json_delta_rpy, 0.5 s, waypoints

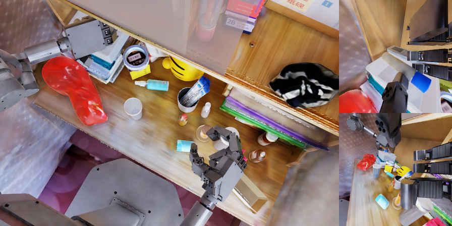R 404 -151 285, 36 89 -29, -82 45 35, 43, tips -61 -65 138, -69 -115 136, -45 -132 134, -6 -90 64. L 581 344 199, 27 57 -77, 95 -29 12, 17, tips -57 95 115, -61 126 120, -30 129 118, -11 105 33. Camera 247 -128 1093, 23 12 -97, 47 -88 0

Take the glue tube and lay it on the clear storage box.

{"right": {"position": {"x": 1.2, "y": -3.1, "z": 0.5}, "rotation": {"roll": 0.0, "pitch": -0.1, "yaw": 0.2}, "grip": 0.38, "thumb": {"thumb_x": -0.2, "thumb_y": -0.2, "thumb_z": -0.1}, "index": {"index_x": 0.2, "index_y": 0.4, "index_z": -0.2}, "middle": {"middle_x": 0.3, "middle_y": 0.6, "middle_z": -0.3}, "ring": {"ring_x": 0.0, "ring_y": 0.1, "ring_z": -0.4}}, "left": {"position": {"x": -0.1, "y": 0.0, "z": -5.3}, "rotation": {"roll": 0.0, "pitch": -0.1, "yaw": 0.0}, "grip": 0.12, "thumb": {"thumb_x": -0.1, "thumb_y": 0.0, "thumb_z": -0.1}, "index": {"index_x": -0.1, "index_y": 0.3, "index_z": 0.1}, "ring": {"ring_x": -0.1, "ring_y": 0.0, "ring_z": -0.4}}}
